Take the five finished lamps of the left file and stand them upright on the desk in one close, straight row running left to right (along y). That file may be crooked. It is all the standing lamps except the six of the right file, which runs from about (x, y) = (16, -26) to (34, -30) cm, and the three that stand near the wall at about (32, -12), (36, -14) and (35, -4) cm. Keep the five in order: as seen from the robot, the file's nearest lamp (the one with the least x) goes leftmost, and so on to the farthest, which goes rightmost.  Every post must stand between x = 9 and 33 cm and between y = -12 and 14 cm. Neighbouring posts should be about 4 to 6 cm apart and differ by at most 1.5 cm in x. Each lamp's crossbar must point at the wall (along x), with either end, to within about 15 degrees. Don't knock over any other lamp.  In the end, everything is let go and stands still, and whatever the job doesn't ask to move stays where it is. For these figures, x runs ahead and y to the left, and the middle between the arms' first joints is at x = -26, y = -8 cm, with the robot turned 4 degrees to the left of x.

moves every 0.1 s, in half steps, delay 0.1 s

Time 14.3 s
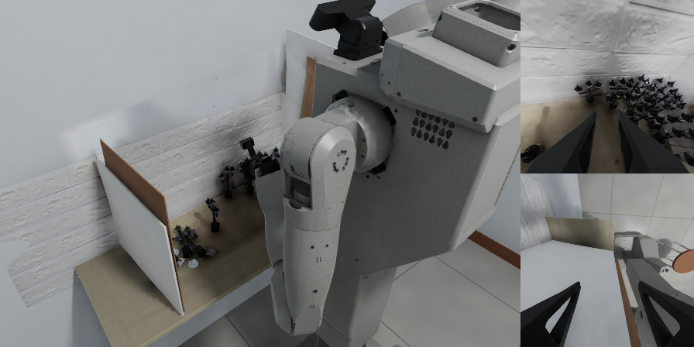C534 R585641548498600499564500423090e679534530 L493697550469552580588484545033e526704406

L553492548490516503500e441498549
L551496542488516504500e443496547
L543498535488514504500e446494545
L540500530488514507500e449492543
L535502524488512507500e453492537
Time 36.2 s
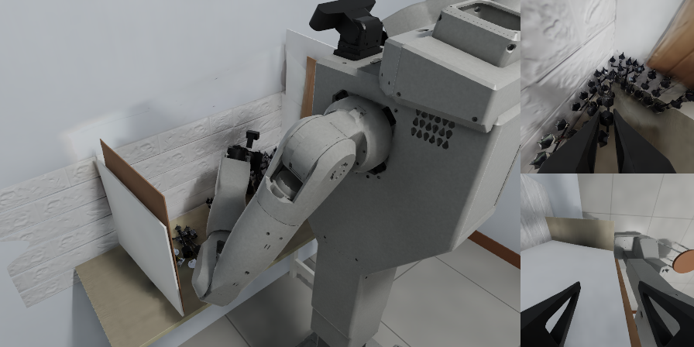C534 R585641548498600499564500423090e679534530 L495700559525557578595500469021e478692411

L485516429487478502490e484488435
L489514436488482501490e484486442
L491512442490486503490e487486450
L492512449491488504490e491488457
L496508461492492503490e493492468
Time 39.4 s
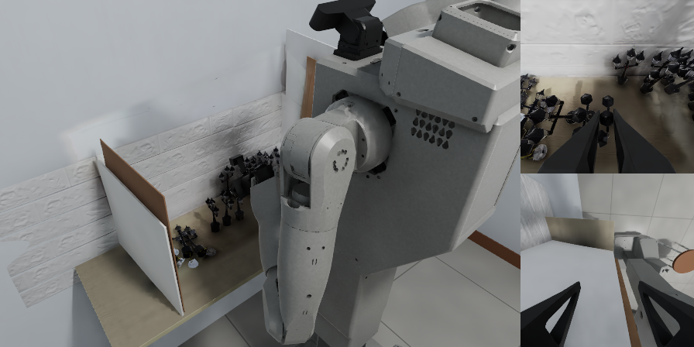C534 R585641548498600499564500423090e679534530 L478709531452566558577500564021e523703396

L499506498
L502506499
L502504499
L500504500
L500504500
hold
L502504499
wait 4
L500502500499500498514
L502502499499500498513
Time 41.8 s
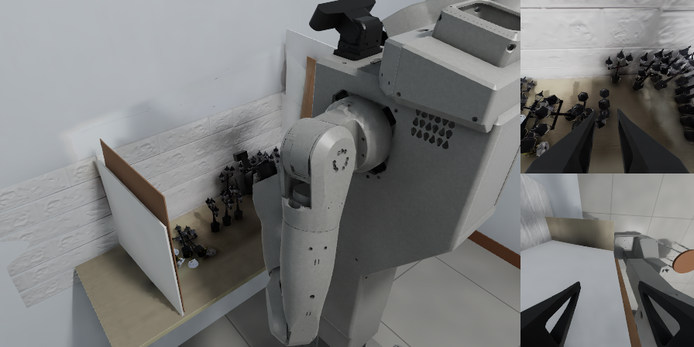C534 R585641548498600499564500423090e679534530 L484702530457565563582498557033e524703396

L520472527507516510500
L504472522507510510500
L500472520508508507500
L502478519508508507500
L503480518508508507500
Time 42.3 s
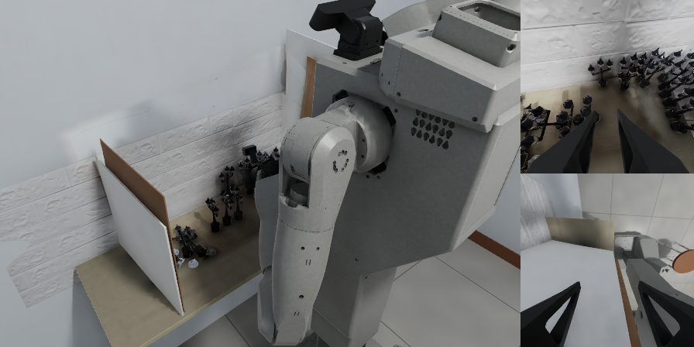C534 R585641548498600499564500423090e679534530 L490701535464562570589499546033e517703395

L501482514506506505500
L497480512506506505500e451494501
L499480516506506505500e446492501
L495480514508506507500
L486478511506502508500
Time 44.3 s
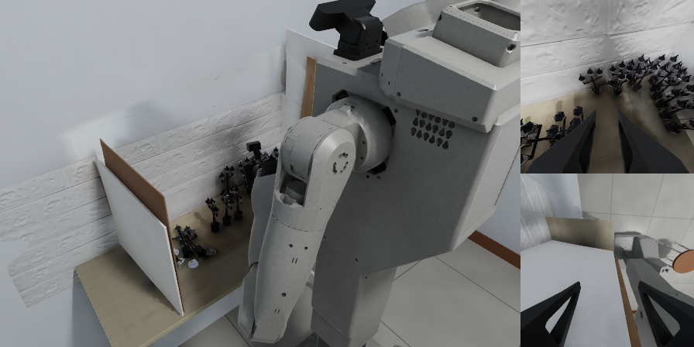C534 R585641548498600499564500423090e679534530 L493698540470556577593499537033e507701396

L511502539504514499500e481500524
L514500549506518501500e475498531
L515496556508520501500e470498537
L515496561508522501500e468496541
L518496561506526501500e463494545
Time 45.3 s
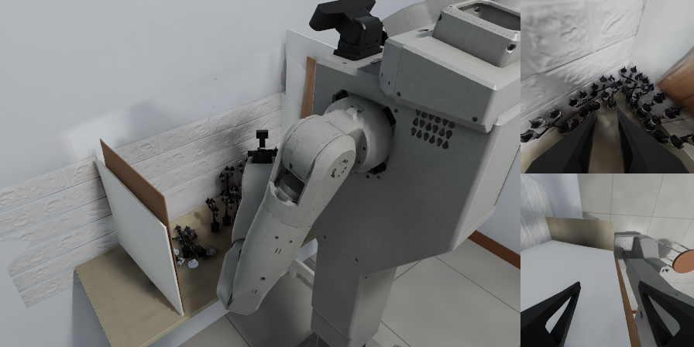C534 R585641548498600499564500423090e679534530 L505698567507549587600499493033e492698415

L512498553501532504500e455478556
L510498547499532506500e455476556
L511498542498534507500e456474555
L503500538495532506500e457472552
L499500533495532506500e458470551
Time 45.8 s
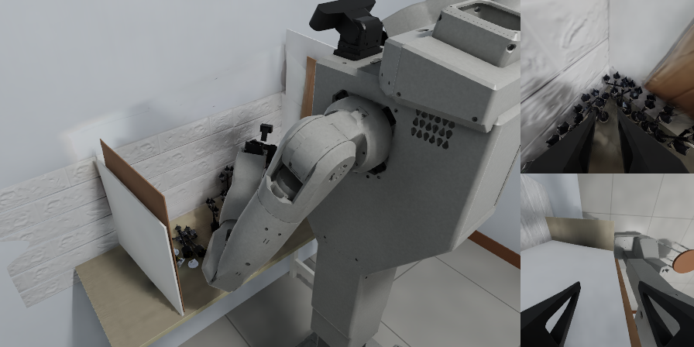C534 R585641548498600499564500423090e679534530 L509699577530552580593502464033e482693427

L496500528495530506500e459468548
L493500520493528508500e462468546
L491500514492528506500e464468542
L484500512492524506500e467468539
L482500509492522506500e470470537
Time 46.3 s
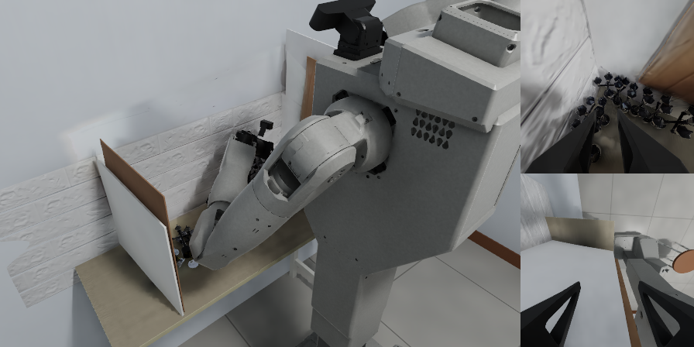C534 R585641548498600499564500423090e679534530 L509700581546559566581502441033e473685438

L482500506491520504500e474472532
L481500504491516504500e476474528
L482500503492514506500e481478524
L487498500494512505500e486482518
L490500500497508502500e490488513
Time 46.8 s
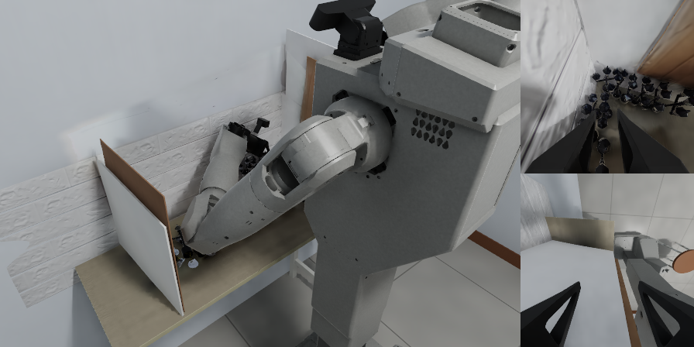C534 R585641548498600499564500423090e679534530 L505700581552566554571501430033e468680444

L494502499e494492505
Le497496502
hold
hold
hold
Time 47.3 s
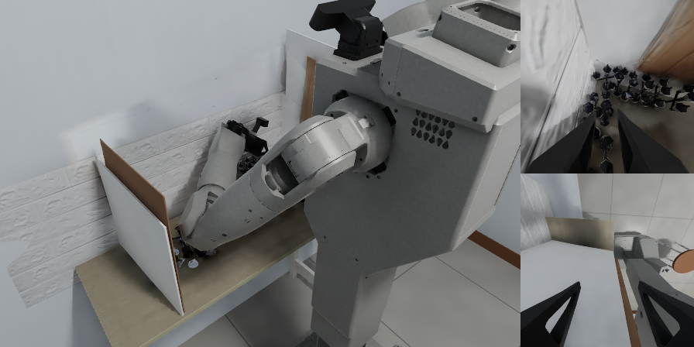C534 R585641548498600499564500423090e679534530 L505700581553567553570501429033e467679445

hold
L506518505499498498500
L514534512499494498500
L522542519
L530536517
L531532512
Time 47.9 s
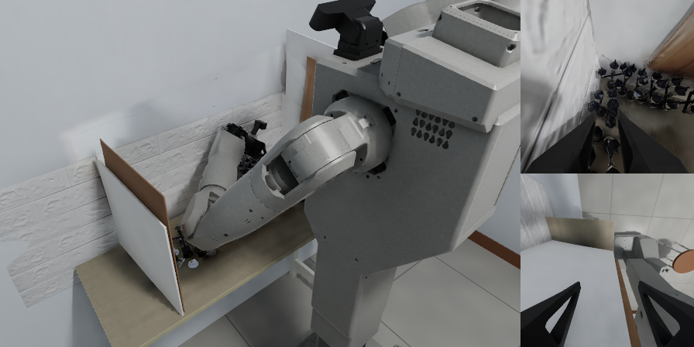C534 R585641548498600499564500423090e679534530 L505706584551567554572501431033e469680446

L520524510
L514522509
L509514506
L508506504
L507504500
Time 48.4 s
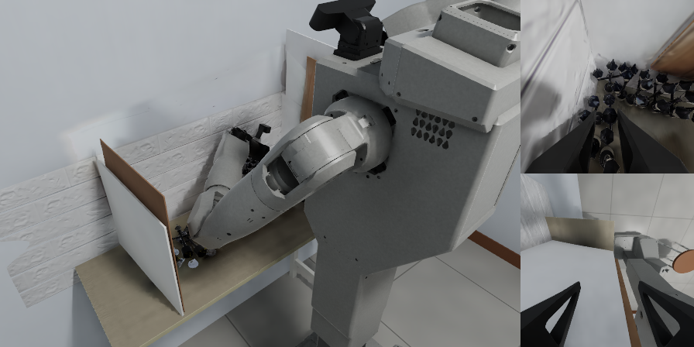C534 R585641548498600499564500423090e679534530 L507709586551567554572501431033e472681448

L507504500500500500477
L506504501500500500477
L507504500500500500488
L506502498500500500488
L503504498500500500488
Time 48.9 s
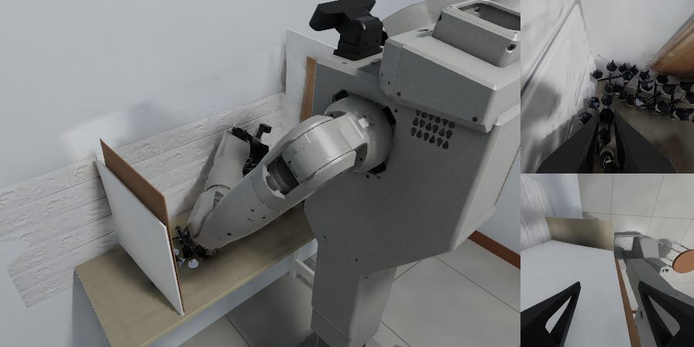C534 R585641548498600499564500423090e679534530 L508709586551567554572501431022e472681449

L502498496
L501492494
L500486490
L500480490
L498484494
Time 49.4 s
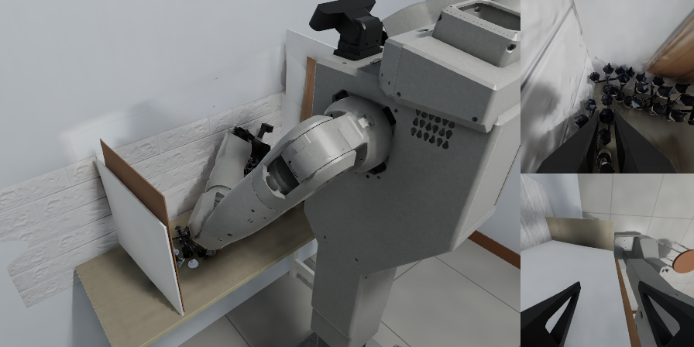C534 R585641548498600499564500423090e679534530 L510707585551566554572501430022e472681448

L493492498
L492496499
L493496500
L493498500
L493496500
L494496499
hold
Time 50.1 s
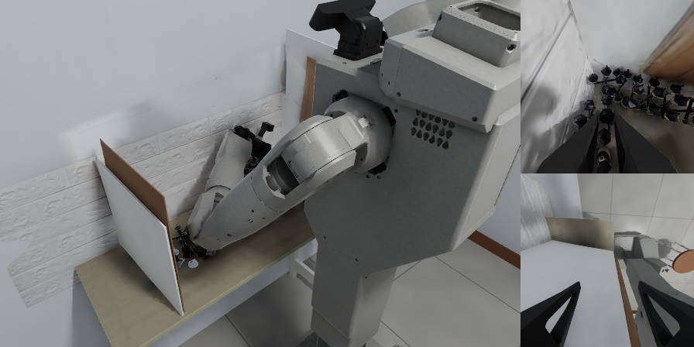C534 R585641548498600499564500423090e679534530 L510707585551567554572501431022e472681448

hold
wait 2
Le500500500
L503498500502496499490e502504496
L504498502503492498490e504508489
L506496501508486497490e507514480
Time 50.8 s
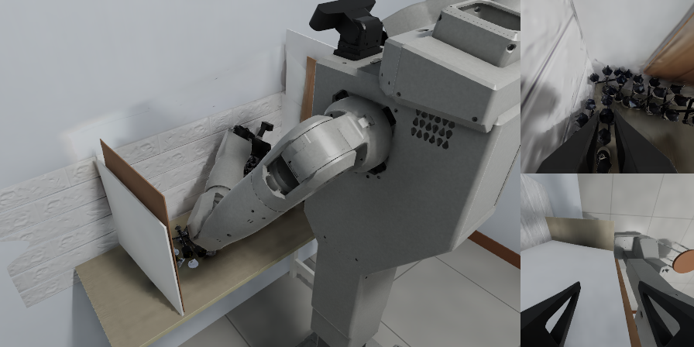C534 R585641548498600499564500423090e679534530 L510705585550565557574502432022e472682446

L506500495509482496490e510518470
L507502490508480494490e513522463
L502500486508478494490e515524459
L500496483509474496490e515524454
L500496477510470493490e516526448
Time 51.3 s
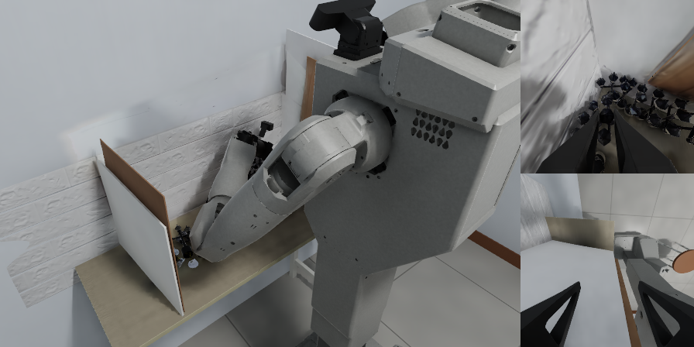C534 R585641548498600499564500423090e679534530 L509703585540558571585504448022e475686439

L500498470507468492490e520526443
L494500462505468494490e521526442
L491500457504466495490e522524439
L487500450502464493490e522522436
L487504442500464493490e524522435
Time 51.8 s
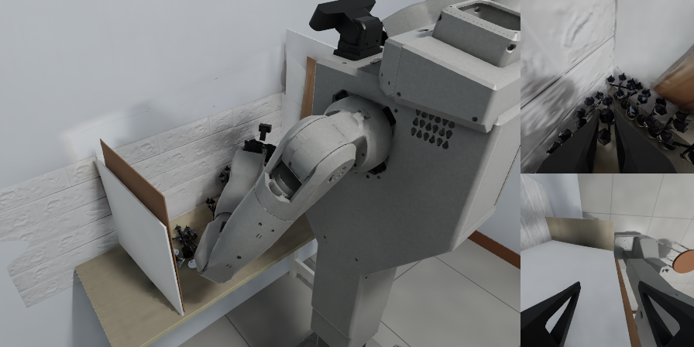C534 R585641548498600499564500423090e679534530 L506700577519551584597502477022e479692426

L485504436498466494490e525520434
L483506430495466496490e525516434
L484506425495468496490e524514435
L487508422492470496490e525512437
L486510421490470497490e523510440
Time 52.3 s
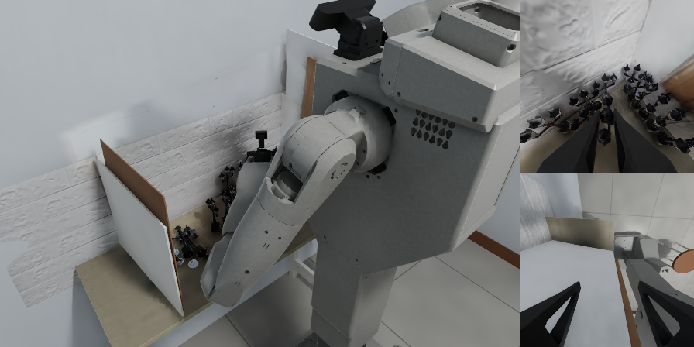C534 R585641548498600499564500423090e679534530 L501700561495553584600498507022e485695411

L489508421489472498490e521506444
L494504425489476498490e521504447
L492504429490480500490e519504451
L492504436492482499490e517502455
L494506442492484499490e514500462
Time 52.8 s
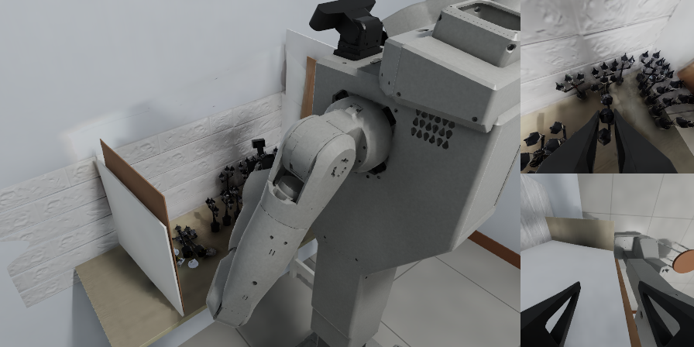C534 R585641548498600499564500423090e679534530 L497700544478560577596498528022e489697400

L497504452493488500490e511500472
L498502464494492502490e509500478
L499502478496494501490e506500488
L500504490e504500495
hold
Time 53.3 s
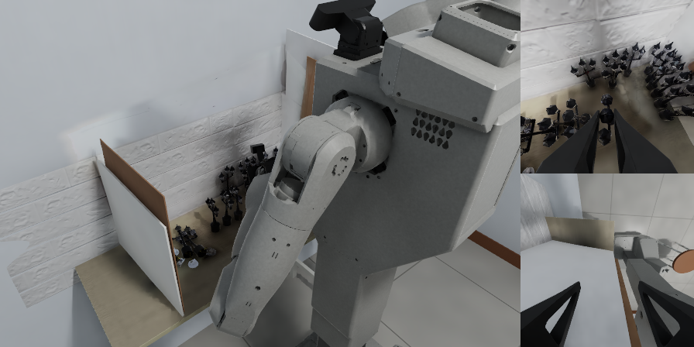C534 R585641548498600499564500423090e679534530 L496701537473563573594500535022e492697395

hold
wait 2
L483510500497484500490
L465516503496470498490
L479514506498478497490
L500516510500486493490e568520517
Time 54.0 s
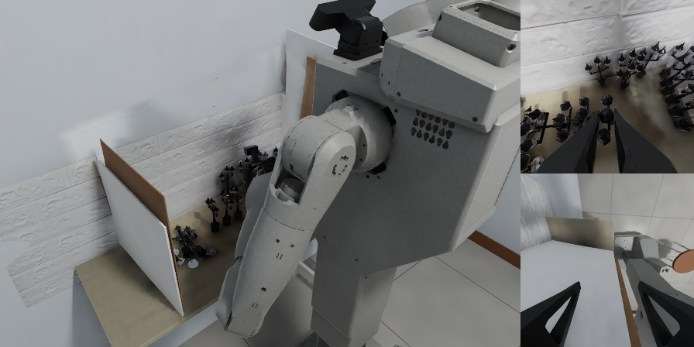C534 R585641548498600499564500423090e679534530 L490703537463565566588502548022e497699397

L494520505499484496490e572520513
L484526499497482500490
L504522505498488497490
L500514503499492496490e558510511
L494510502500494497490e556510505
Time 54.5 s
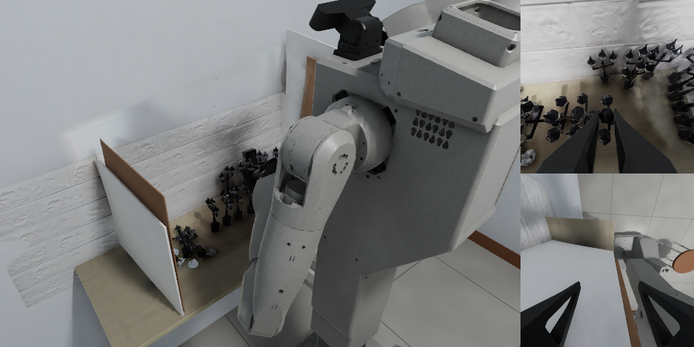C534 R585641548498600499564500423090e679534530 L487707537457566562582501557022e509702399

L506516501
L516522501
L502518499
L497512500e533504498
L497506500e534504499
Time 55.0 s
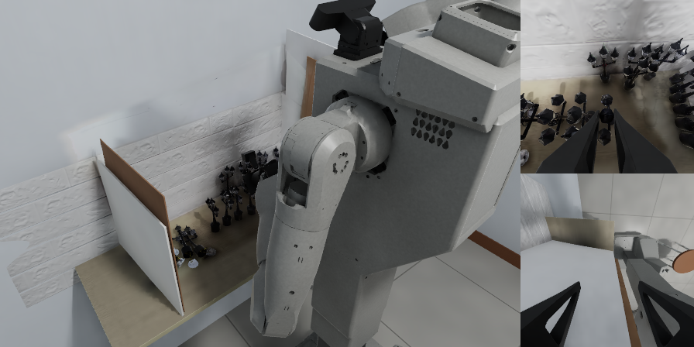C534 R585641548498600499564500423090e679534530 L488709537457566562582499557022e515703400

L502508496
L514506502
L507506500
L506504501
L506504501
L506504501
L504504499
L504504499
L503504500
L502504499
L502504499500500500514
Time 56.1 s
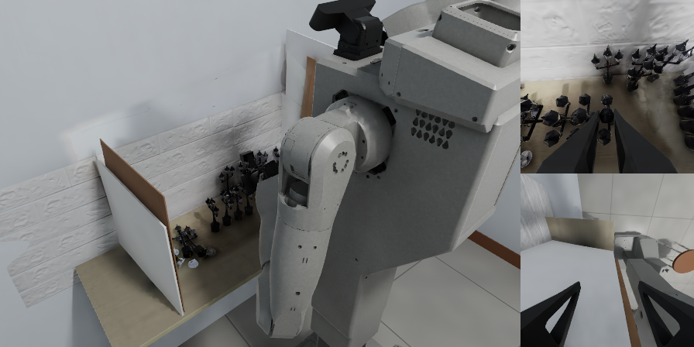C534 R585641548498600499564500423090e679534530 L487709537456566561581500558022e518703400

L503504500500500500512
L502504499498500501509
L490490497
L488488501
L491490502
